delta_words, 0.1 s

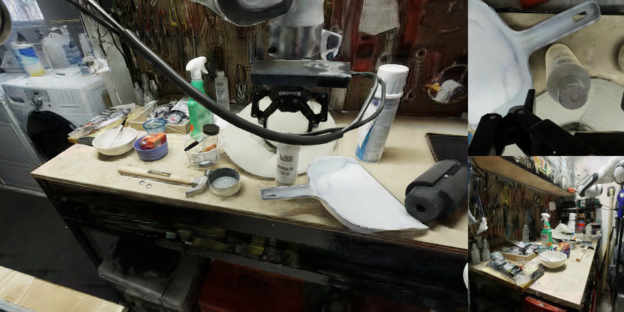R 98 265 455, -1 100 0, -96 -1 26, 88. Camera 431, -3 56 83, 100 6 0

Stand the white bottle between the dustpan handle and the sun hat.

R left 3 up 55 near 3 cw 1
